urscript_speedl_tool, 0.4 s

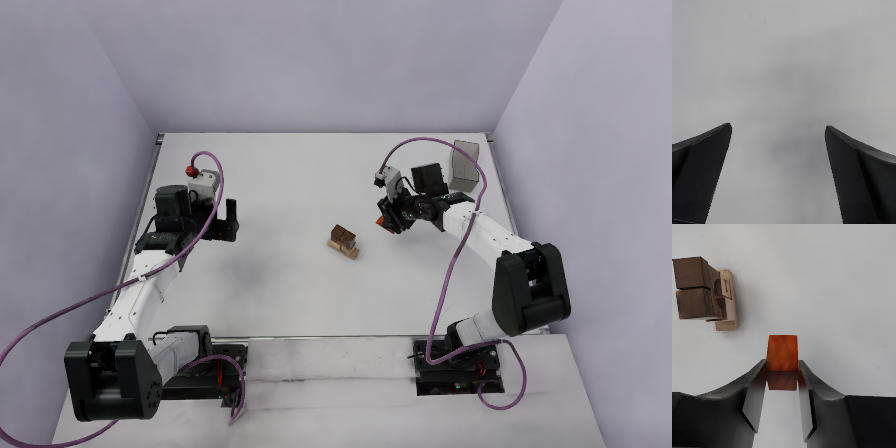R 160 824 513, -54 73 42, 61 -1 79, 30. L -273 786 477, 19 61 77, 98 -5 -20, 91. Camera 940, 2 86 52, 100 -3 0

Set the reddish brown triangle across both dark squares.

speedl(in_tool([0.083, -0.102, 0.023, 0.06, 0.05, -0.10]), a=5) # right
rq_move(255) # right
speedl(in_tool([0.000, 0.000, 0.000, 0.00, 0.00, 0.00]), a=5) # left
rq_move(0) # left
